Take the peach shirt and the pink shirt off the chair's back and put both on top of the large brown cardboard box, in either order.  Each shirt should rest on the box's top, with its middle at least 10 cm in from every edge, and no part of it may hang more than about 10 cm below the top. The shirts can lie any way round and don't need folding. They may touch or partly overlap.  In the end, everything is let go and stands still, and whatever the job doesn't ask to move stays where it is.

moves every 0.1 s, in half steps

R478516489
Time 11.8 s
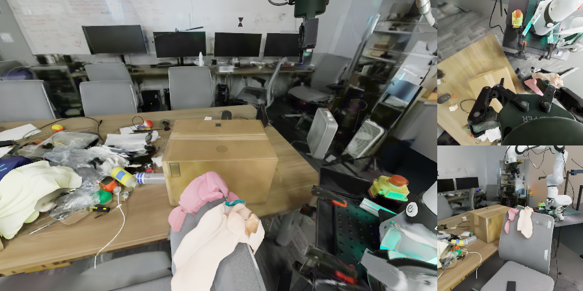C537 R564531387514598485473489404082e633450308

R457534476497498499500
R457534476
R442544469
R436548467496502501500
R427554461496502501500
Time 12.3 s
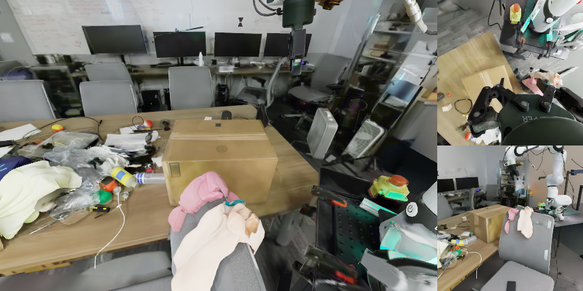C537 R556538382515598484475488404082e629450310

R442544469
R441546468497502499500
R437546466496502501500
R429552461
R441542468
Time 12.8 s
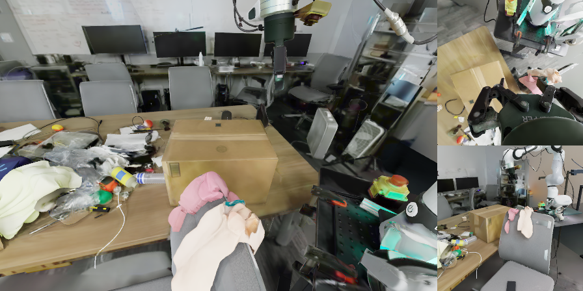C537 R546545377516597482476486404082e623450313

R440544466496500501500
R437546466
R428550462496502501500
R441540471
R436542471497502499500
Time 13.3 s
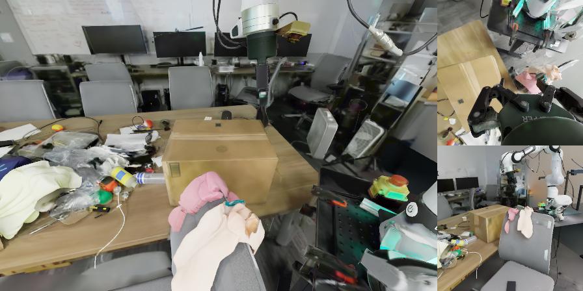C537 R535555370516597480478484404082e614451316

R431542470496502501500
R421546467496502501500
R433538473
R431540475496502498500
R427542472494502499500
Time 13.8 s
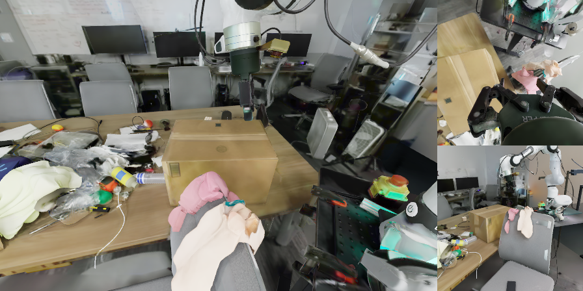C537 R526563364517596478479482404082e607453318

R418546469
R431538475
R430542473496502498500
R426544471494500499500
R418548466
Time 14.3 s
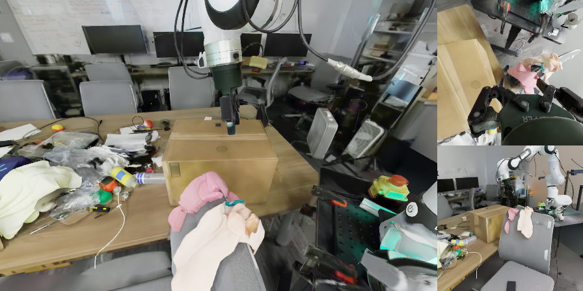C537 R514572358518595476480479404082e596457320

R431540475
R429542474497502499495
R426544471494502499495
R418548466494502499500
R430540473
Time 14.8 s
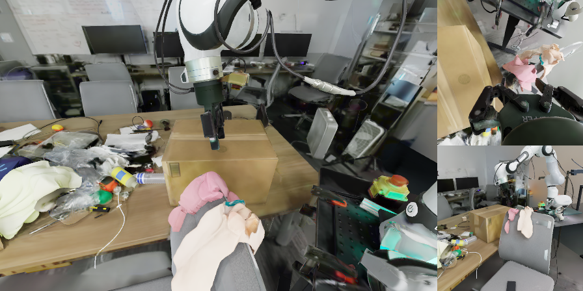C537 R503580352519595474481477404077e586462322

R427544472496502501500
R423546470
R416550466494502499500
R430540473
R428544470
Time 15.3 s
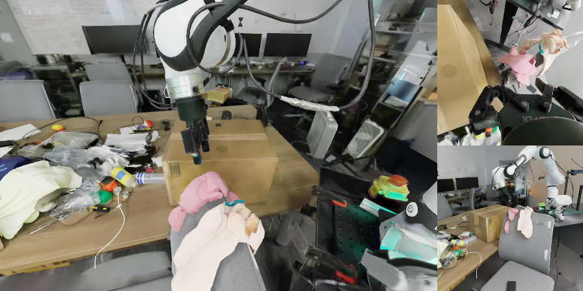C537 R492588347520594472483476405077e576469323

R432542472494502499500
R432540472494502499500
R437536473494502499500
R449528479
R459522482
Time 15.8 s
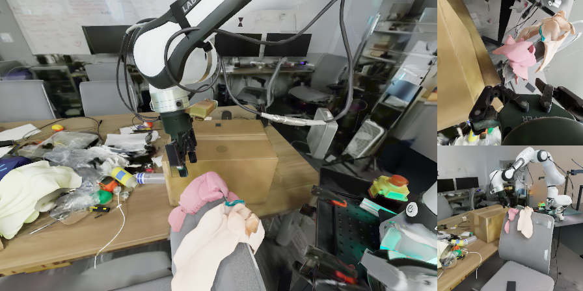C537 R483595342520594471484474405077e569476324

R464516483
R468512486496504498500
R473510485496504498500
R474508484496504498500
R477508484495502496500
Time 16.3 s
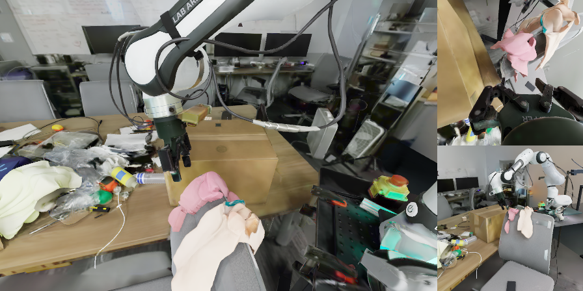C537 R479598341519594471484474405077e566480324

R479508483495502496500
R480508485495502496500
R485504486496504498500
R489502488496504498500
R493498490496504498500
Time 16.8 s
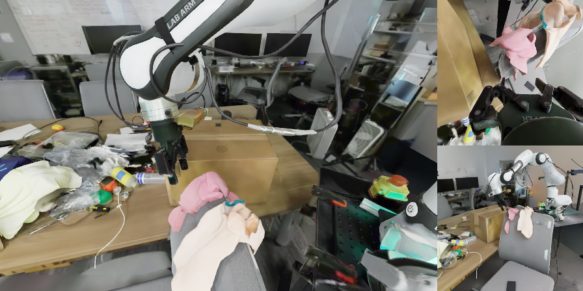C537 R476600340520593470484473405077e564482325

R494496492496504498500
R494496492
R494496492
R495498493
R497500495
hold
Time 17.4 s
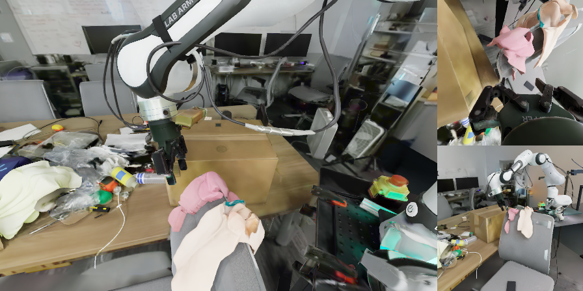C537 R476599339520593469482472406077e563482325

hold
hold
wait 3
R517508486500496500500
R529518472499492498500
R533534467499492498500
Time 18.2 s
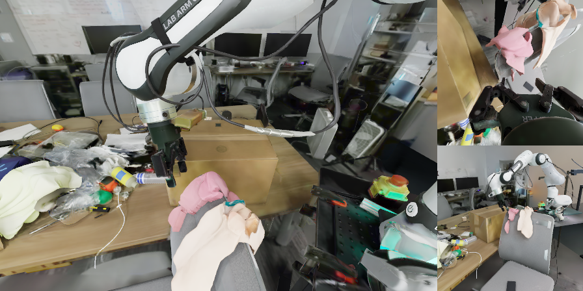C537 R476600338521592468482471406077e563483325

R536546471500494500500
R526538485502494503500
R519540489503496505500
R516538491503496505500
R515538490503496505500
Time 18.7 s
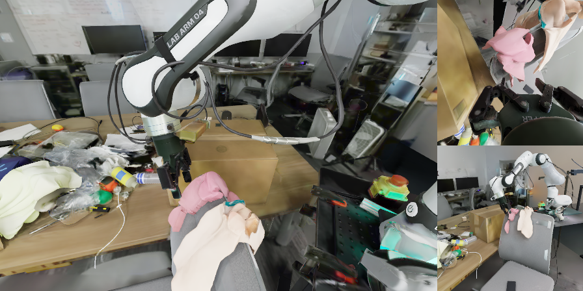C537 R480607333523592467483471406077e563483324

R512530492503496505500
R512526492502496506500
R510524493502496506500
R511522495502496506500
R511524495502494506500
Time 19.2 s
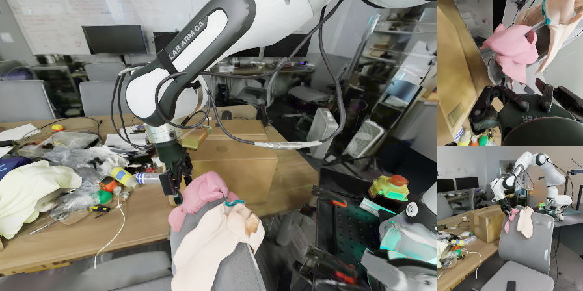C537 R481611332523592467482471406077e562484324

R510524493502494506500
R510524493502494506500
R508518494502494506460
R506514498502496506460
R507510500502496506460
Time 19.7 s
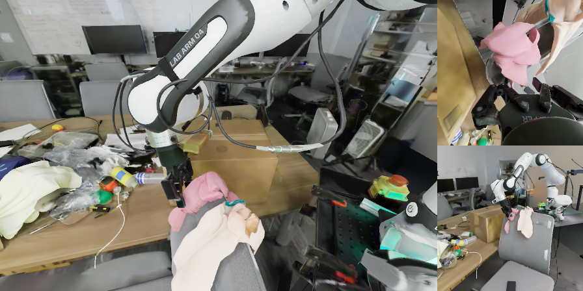C537 R481613331523592467483471406065e561485324

R506508501502496506460
R506508501502494506460
R506506501502494506460
R507504500502496503464
R507502500502496503470
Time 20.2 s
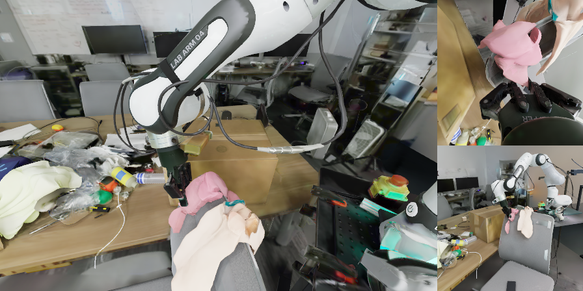C537 R481614331522592468484471406027e562485324

R507502500501498502472
R508502502503498501472
R508502502502498499472
R508502502
R507502503
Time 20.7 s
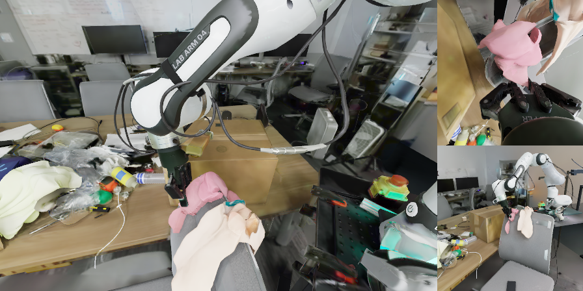C537 R481614331521593469485472405027e562484323

R507502503
R507502503
R507502503
R507502503
R506500501
R506500501
R506500501
R506500501
R506500501
R504500502
R504500502
R504500502
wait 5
R499500516496494498490
R493498529491486497490
R487498545487482495490
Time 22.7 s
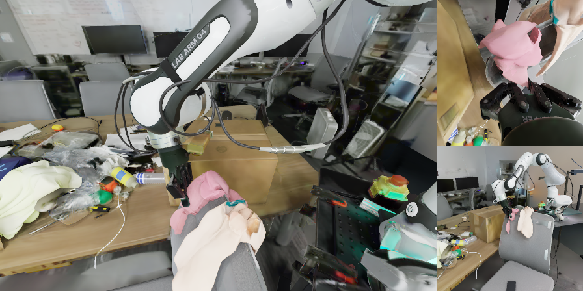C537 R483613331523592468489469405027e562484324

R477502562487480495490
R465506580488484496490
R456508591491486497490
R451510597495494496490
R447512600498500497490
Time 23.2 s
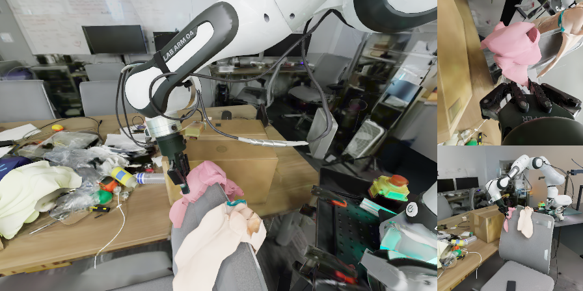C537 R480611341529588462496461408027e559492329

R450512593503510498490
R454512588509516499490
R458510587513524501490
R462508585516528501490
R468506580514532503490
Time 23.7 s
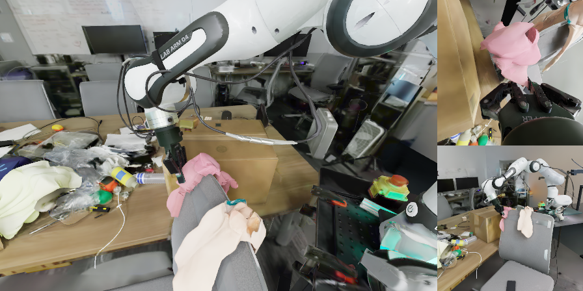C537 R476611351527588462489463408027e557499334

R473508577513534501490
R483512577508536502490
R493516578506536501490
R509516576502534499490
R517510566498534497490
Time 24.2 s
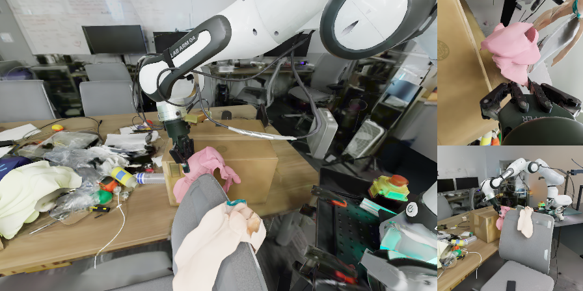C537 R480613364523589461474467409027e558500338

R520490547495534496490
R524472535497532495490
R529444524497530495490
R531422517497528495490
R534390518501524497490
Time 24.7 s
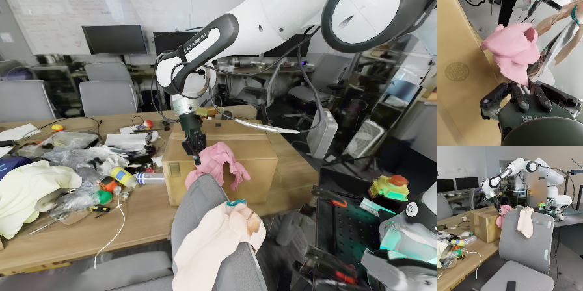C537 R489610372522587456461467414026e562497341

R535368519503522501490
R527346525508516504490
R522334531513512508490
R503328529515506511490
R491328528518500512490
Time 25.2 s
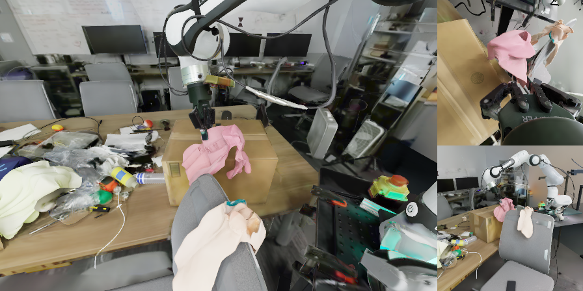C537 R495585377518589457459468415026e571482339

R478350520516496513490
R470372516514494513490
R471416510510496510490
R475452505506496505490
R476476504
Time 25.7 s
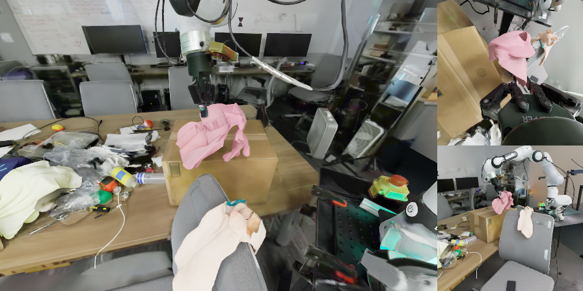C537 R494568378514591462463469412026e576474336

R477486506
R475488505
R475488505
R476488507
R478490508
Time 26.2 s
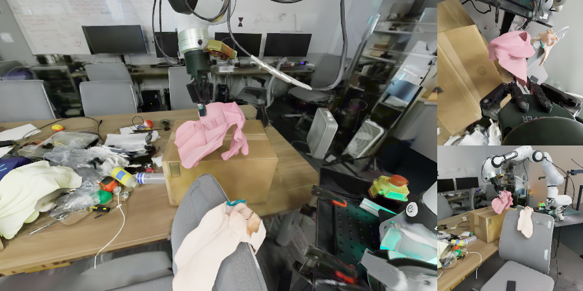C537 R493567378515592463465470411026e576475336

R486496507
R492500506
R498502504
hold
hold
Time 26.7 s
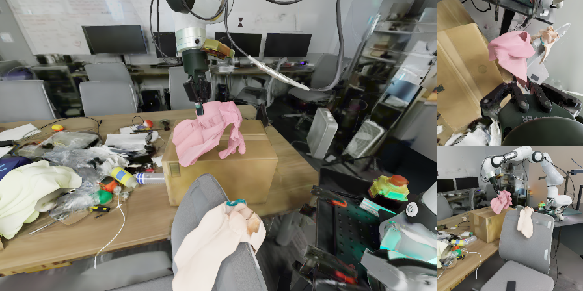C537 R491567380514592464464471411026e575476336

R503498498
R502498496
R502498496
R502498496
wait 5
R500498507509498503490
R498496518519496506490
R493496532533494509490
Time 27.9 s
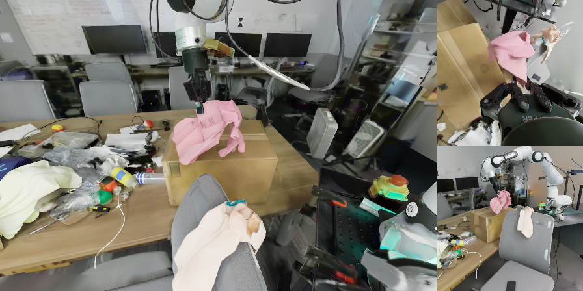C537 R490566382514594468465474410026e576475336

R491496536542492512490
R493500536548490513490
R496504537551488514490
R502510538552488512490
R506514540551488514490
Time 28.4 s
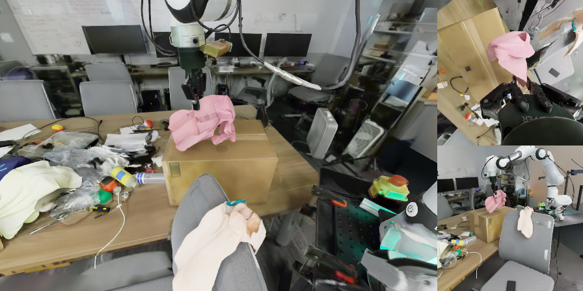C537 R486566390509600495471498404026e579470330

R506520540551488514490
R506522540551488514490
R506528540551488514490
R505530538549488515490
R505534538549486515490
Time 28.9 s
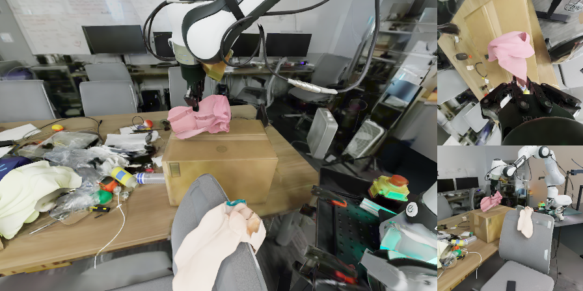C537 R484571400500595532478532408026e581466324

R503536537547486516490
R502540538547486516490
R499542537547486516490
R495548538546486514490
R490554538546486514490
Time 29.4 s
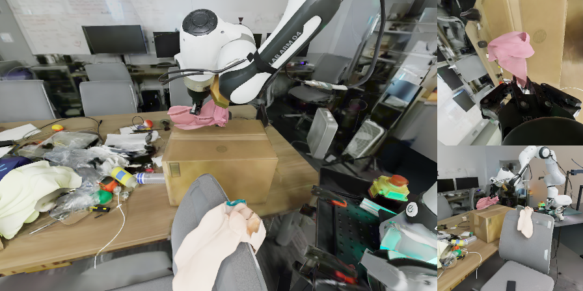C537 R484577409489578561481559421026e578467320

R486560539548486513490
R482564541548486513490
R480566538544486511490
R475560537540486509490
R467544530532488507490
